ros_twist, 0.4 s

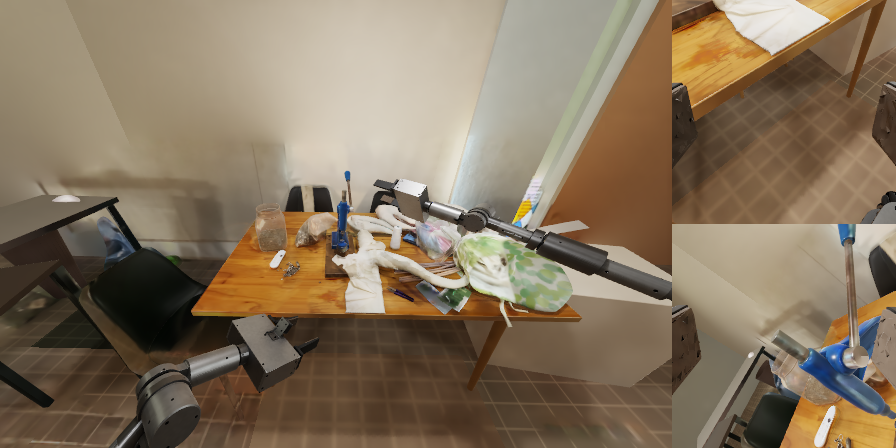R 783 -161 359, 73 69 1, 41 -43 -81, 78. L 417 84 114, 61 -61 -50, -70 -71 0, 78. Base. Camera 75 1 632, 87 0 -50, 0 -100 1

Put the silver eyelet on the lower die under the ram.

right_twist: {linear: {x: 0.000, y: 0.000, z: 0.000}, angular: {x: 0.00, y: 0.00, z: 0.00}}
right_gripper: {position: 0.078}
left_twist: {linear: {x: 0.000, y: 0.000, z: 0.000}, angular: {x: 0.00, y: 0.00, z: 0.00}}
left_gripper: {position: 0.077}
cmd_vel: {linear: {x: 0.049, y: 0.007}, angular: {z: -0.002}}
